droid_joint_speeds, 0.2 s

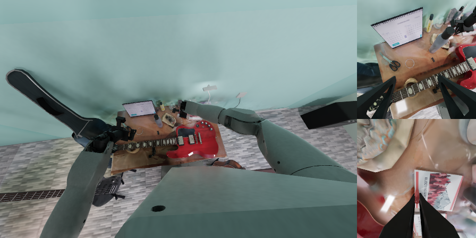R joints -50 -13 95 50 -21 -44 35, 570 -8 17, 2 4 -100, 97 -24 1, 9. L joints -39 36 16 -125 30 53 10, 366 378 275, 55 -15 -82, -26 -97 0, 90. Torso joints -223. Base. Head 0 66. Camera 161 64 919, 39 -3 -92, -4 -100 1

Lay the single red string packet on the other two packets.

[0.08, -0.13, -0.27, 0.35, 0.27, -0.22, 0.15, 1.00, 0.00, 0.00, 0.00, 0.00, 0.00, 0.00, 0.00, 0.01, 0.000, 0.000, 0.000, 0.00, 0.00, 0.00]
